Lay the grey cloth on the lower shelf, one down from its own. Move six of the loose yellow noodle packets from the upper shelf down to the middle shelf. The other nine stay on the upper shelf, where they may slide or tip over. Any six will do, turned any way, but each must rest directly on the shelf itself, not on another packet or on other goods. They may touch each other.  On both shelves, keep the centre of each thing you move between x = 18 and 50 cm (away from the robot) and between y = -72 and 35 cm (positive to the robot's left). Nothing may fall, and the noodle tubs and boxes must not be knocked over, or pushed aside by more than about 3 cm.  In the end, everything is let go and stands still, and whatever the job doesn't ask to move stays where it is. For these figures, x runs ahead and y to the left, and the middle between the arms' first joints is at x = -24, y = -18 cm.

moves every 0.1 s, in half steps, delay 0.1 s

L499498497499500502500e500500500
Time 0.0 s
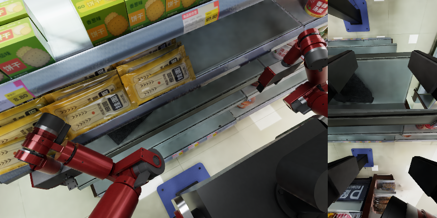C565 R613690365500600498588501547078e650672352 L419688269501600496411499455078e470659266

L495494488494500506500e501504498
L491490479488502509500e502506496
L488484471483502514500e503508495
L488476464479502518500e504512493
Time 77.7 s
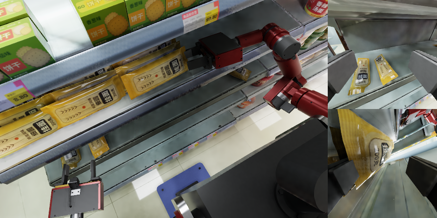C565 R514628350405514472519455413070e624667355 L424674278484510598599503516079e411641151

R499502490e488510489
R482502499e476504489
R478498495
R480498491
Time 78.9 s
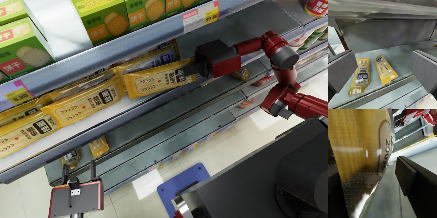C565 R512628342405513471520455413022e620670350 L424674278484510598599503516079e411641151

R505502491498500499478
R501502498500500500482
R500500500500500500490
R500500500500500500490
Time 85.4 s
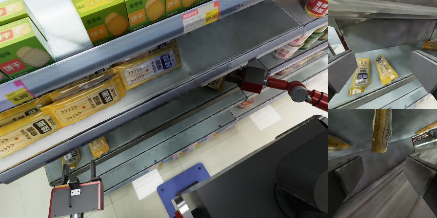C565 R572692381407519532463460416068e690674317 L424674278484510598599503516079e411641151

R488438434488470498500
R489438433488470498500
R492440432487470500500
R492442432488470500500
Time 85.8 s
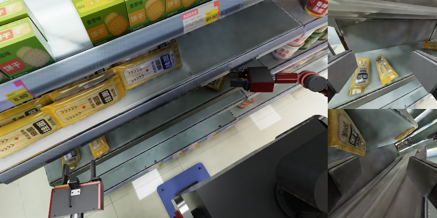C565 R569679365403523506483451415070e694668323 L424674278484510598599503516079e411641151

R492444432489470503500
R493444433488468505500
R494444435491468504500
R495444438491470504500
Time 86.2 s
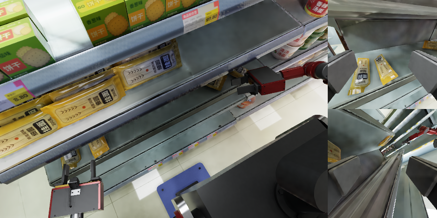C565 R568668349404521479505443418070e692667329 L424674278484510598599503516079e411641151

R494446435491470504500
R493446437493472505500
R489444441493474505500
R485442444494474506500
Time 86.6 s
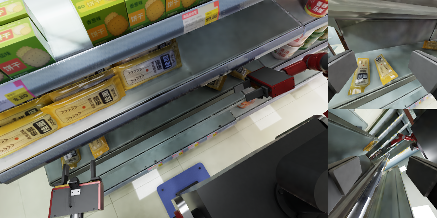C565 R567656335411516457524438426070e685668336 L424674278484510598599503516079e411641151

R477438451499478506500
R470436459502482505500
R457434470504486505500
R445434479507492504500
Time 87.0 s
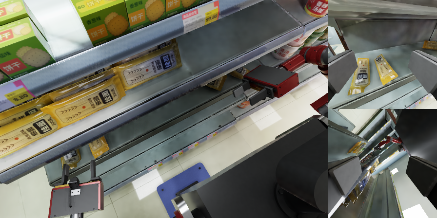C565 R560643326417513445536438430070e674667346 L424674278484510598599503516079e411641151

R433440493511500506500
R425444505512506507500
R425446507512510507500
R425448509514516508500
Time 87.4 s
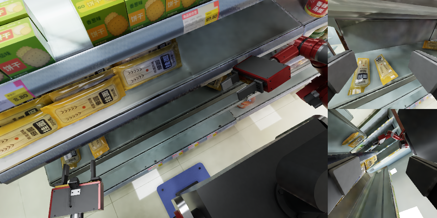C565 R544631327414513450535446424070e658662357 L424674278484510598599503516079e411641151

R430454503515520506500e429482525
R436456497517524507500e422496514
R465472493508512507500
R494494490
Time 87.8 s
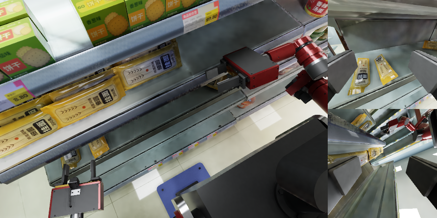C565 R532622327407513465526455415070e646659362 L424674278484510598599503516079e411641151

hold
hold
R490496518502504501500e489502499
R465490561503512504500e465514493
R441490604503518506500e440526485
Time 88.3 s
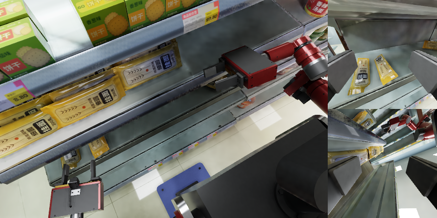C565 R527622337405513471521457412070e640662360 L424674278484510598599503516079e411641151

R430504624500522504500e425532475
R432524618496522500500e421532469
R442538589494516494500e430526469
R464530549494508494500e455516478
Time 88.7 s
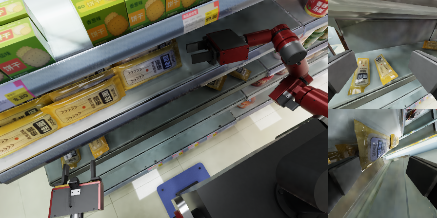C565 R515627359402514484508456410070e629666356 L424674278484510598599503516079e411641151

R486510513e482506490
hold
hold
hold
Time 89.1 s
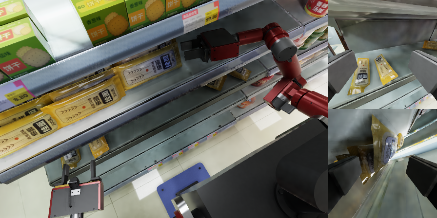C565 R513628361402514485507455411070e625667354 L424674278484510598599503516079e411641151

hold
R493500492
R486500483
R483502482
R481502485
R482500488
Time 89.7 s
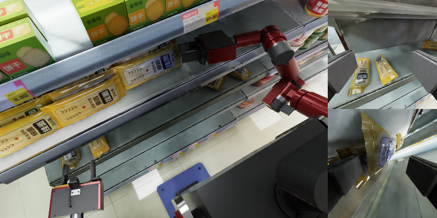C565 R509628358402514485507455411070e622668353 L424674278484510598599503516079e411641151

R483500489
R487500486e480506487
R490500485e479508484
R497498480
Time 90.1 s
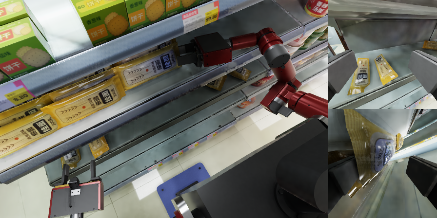C565 R507628355402514485507455411070e619669351 L424674278484510598599503516079e411641151

R503498477
R501500478
R498500478
R487500486
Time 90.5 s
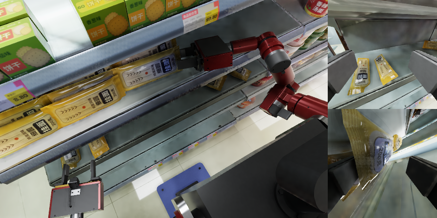C565 R507628351402514485507455411070e618670350 L424674278484510598599503516079e411641151

R479500493
R479500489
R481500485
R493500483500498500482e486508483
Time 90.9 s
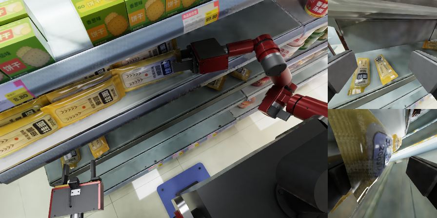C565 R503628349402514485507455411070e615670348 L424674278484510598599503516079e411641151

R506500481500498500482e492514482
R509498480499500502476
R510500482499500502480
R510502482500500500476
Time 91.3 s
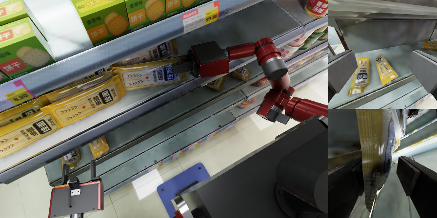C565 R504628345402513485508455411035e614672345 L424674278484510598599503516079e411641151

R510502482500500500480
R508500481500500500474
R508500481500500500475
R504500489500500500475
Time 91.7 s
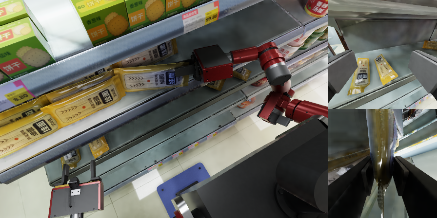C565 R506628341402514485507455411026e614673344 L424674278484510598599503516079e411641151

R502500496500500500475
R521486500
R539472503
R545464506
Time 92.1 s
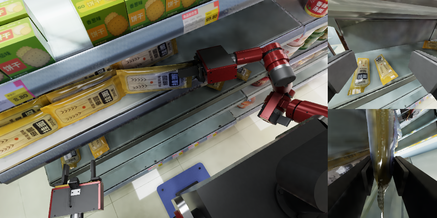C565 R512624341402514485508455411025e616672346 L424674278484510598599503516079e411641151

R545464506
R539462478500488500490
R534458450500476500490
R531454446502474501490e478474515
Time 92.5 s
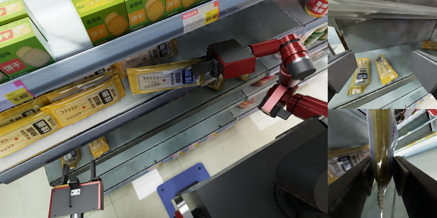C565 R519617335404514475516454413025e616668350 L424674278484510598599503516079e411641151

R531456446502474501490e473474512
R532452442501474503490
R532454445501474503490
R517474468502486501490
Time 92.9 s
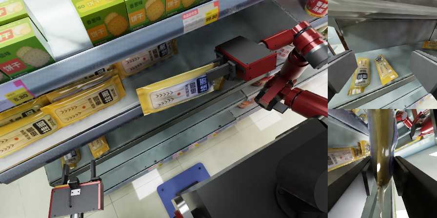C565 R526608322411514456534455418025e612662354 L424674278484510598599503516079e411641151

R503492495
hold
hold
hold
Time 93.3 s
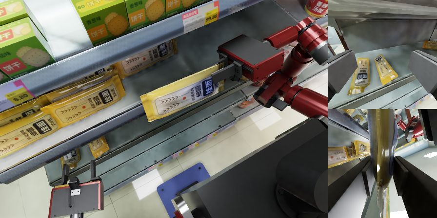C565 R526608322412514455534455418025e613664353 L424674278484510598599503516079e411641151

R493526496497500496490e507514492
R477590479496500486490e525544475
R469662452495496475490e545572454
R479706418492492468490e561588433
R498708390489488469490e567586423
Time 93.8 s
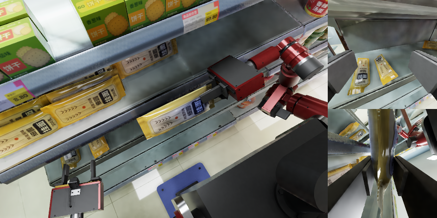C565 R521642308417527451529446421025e621674344 L424674278484510598599503516079e411641151

R517672384488484475490e562568427
R520606417492488485490e540540451
R509540466497496494490e518514480
R502508492
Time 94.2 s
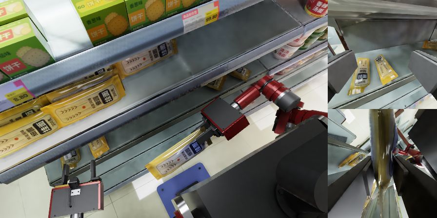C565 R524661295423532445528440425025e628683336 L424674278484510598599503516079e411641151

R500502500
hold
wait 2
R493498510499504502490e502502496
R474498540495516509490e509510484
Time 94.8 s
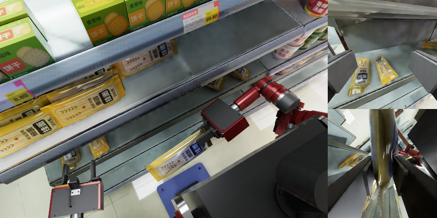C565 R522661297421530447527440425025e630685333 L424674278484510598599503516079e411641151

R454502580492530514490e516522466
R448516617493542517490e521528452
R456534644495552518490e528530440
R476560662500558513490e534530430
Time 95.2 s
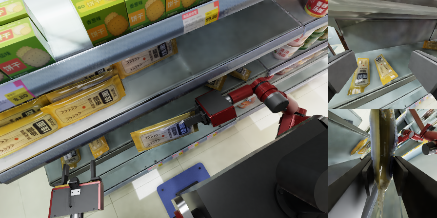C565 R512663321406518472512440421025e633689325 L424674278484510598599503516079e411641151

R500584664507558508490e535528423
R526602653512556502490e536522422
R548612629515550497490e538516423
R558612598517540493490e534510430
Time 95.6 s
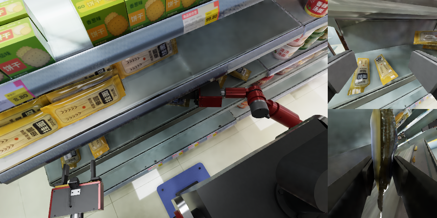C565 R519686358403514520476450417025e641694308 L424674278484510598599503516079e411641151

R559600568516532491490e528506440
R551576541512522491490e521502452
R532546517506510494490e513500473
R511518504e504500489
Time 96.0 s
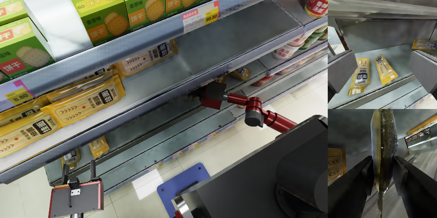C565 R527699366408517534462459417025e645695300 L424674278484510598599503516079e411641151

R502504501
hold
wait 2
R500510500
R500518500
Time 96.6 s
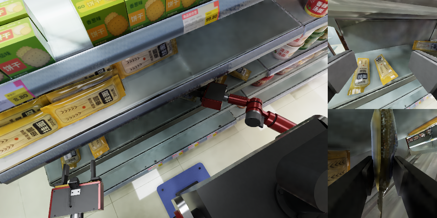C565 R527700366408516535462459417025e646695299 L424674278484510598599503516079e411641151

R499518497
R501516498
R500510500501500498518
R500504500501500498518
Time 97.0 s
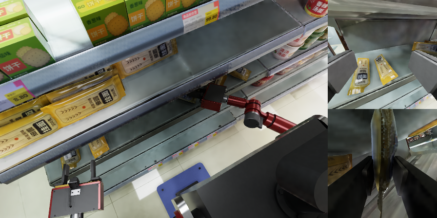C565 R527703366408517535461459417031e646695299 L424674278484510598599503516079e411641151

R498500499500500500511
hold
hold
hold
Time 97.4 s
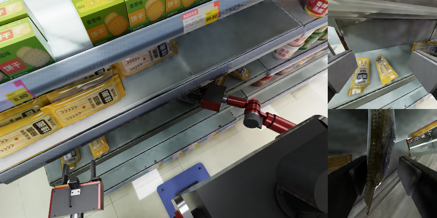C565 R528702366408517535462459417044e648694299 L424674278484510598599503516079e411641151

R515490501500500500506
R531480501500500500506
R538474502500500500508
R542472502500500500507
R546472502500500500509
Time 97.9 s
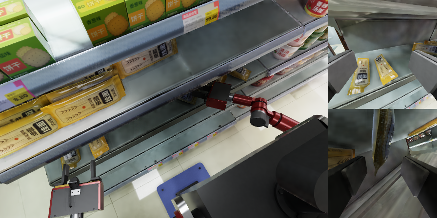C565 R535697367408517534462459417054e653694299 L424674278484510598599503516079e411641151

R546470502500500500507
R511456467495490502510
R478444431490478501508
R465440422489474503500
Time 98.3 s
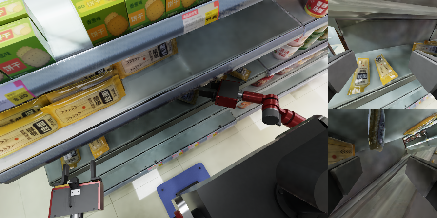C565 R538688359405518526469456416070e658693302 L424674278484510598599503516079e411641151

R461440424489474503500
R461440424491474504500
R461440424491474504500
R462444427489474503500
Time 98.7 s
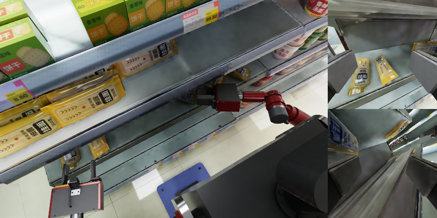C565 R529676342402517505487448416070e654692310 L424674278484510598599503516079e411641151

R462442427490474506500
R467444427493472505500
R468446428491472504500
R474446431494474503500
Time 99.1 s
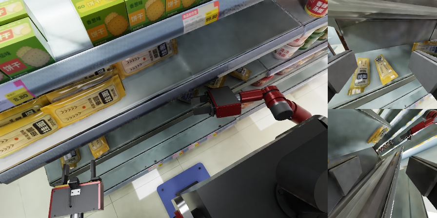C565 R522665326403514483506441420070e645691319 L424674278484510598599503516079e411641151

R478448431494474503500
R485448435496476503500
R490448440499478502500
R495444454499480502500
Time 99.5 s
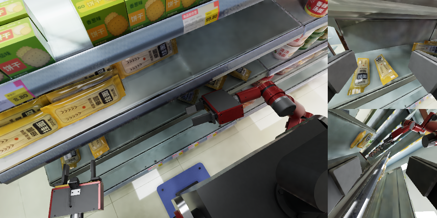C565 R519654311407512464521438424070e636688327 L424674278484510598599503516079e411641151

R499440468502482501500e451480532
R506436489505486503500e455476537
R511432504507490504500
R516438529510496503500
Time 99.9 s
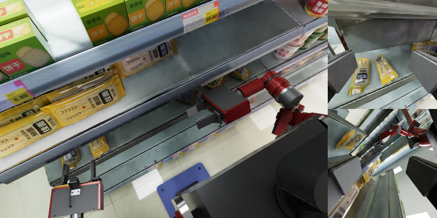C565 R520641308412513454530441425070e628683336 L424674278484510598599503516079e411641151

R519440549511500504500
R527446563513506505500
R533448568513510505500
R541446568513512505500
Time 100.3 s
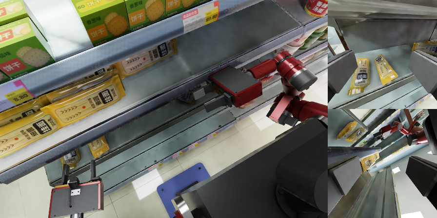C565 R527628321410514459529450418070e628675347 L424674278484510598599503516079e411641151

R549444565515516506500e515472535
R530468537510510503500e505488516
R505490507
hold
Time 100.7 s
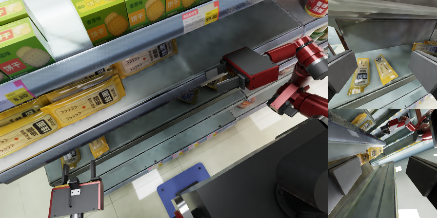C565 R532623328407514465525455414070e630672352 L424674278484510598599503516079e411641151

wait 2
R492500511500502500500e499498502
R470500543497510501500e494492506
R444500581495518502500e492486511
R428508611496522500500e487480516
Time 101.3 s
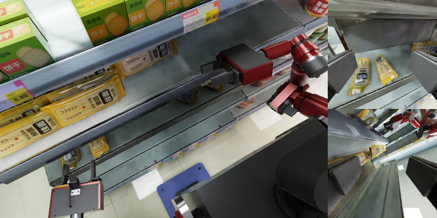C565 R523623341404513474517453413070e628669353 L424674278484510598599503516079e411641151

R425516630498526499500e484476516
R431520635501530498500e484476516
R443524626504528497500e487476516
R462520600504520497500e489480512
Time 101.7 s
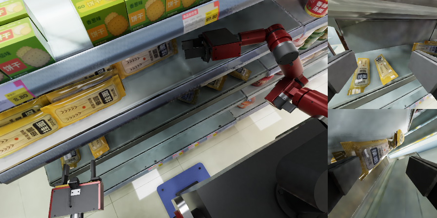C565 R510627369401513495499454411070e626665356 L424674278484510598599503516079e411641151

R480514562503512499500e494488506
R492504523e499496502
R498502504
hold
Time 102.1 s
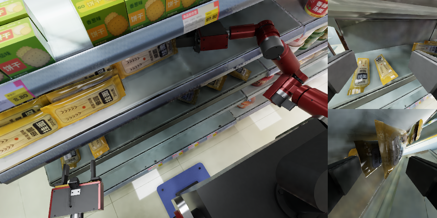C565 R508628374401513498495455411070e625664357 L424674278484510598599503516079e411641151

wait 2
R498502487
R495502477499502497500
R494502481
R490500485
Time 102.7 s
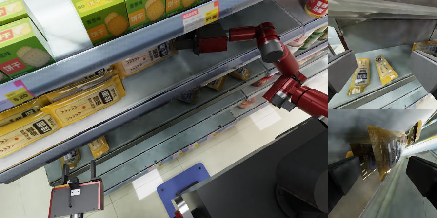C565 R507628371401515499494455411070e623664356 L424674278484510598599503516079e411641151

R484500487
R483500486e473508483
R483500489e473510483
R485498485
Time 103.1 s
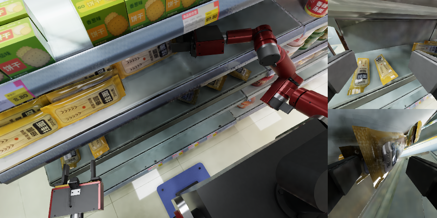C565 R503628369401515499494455411070e620665354 L424674278484510598599503516079e411641151

R488500484
R497500480
R505500478
R503500479
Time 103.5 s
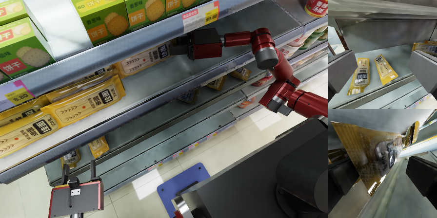C565 R503628365401515499494455411070e617666352 L424674278484510598599503516079e411641151

R498500478e487514482
R488500484e478510481
R478500490
R479500489
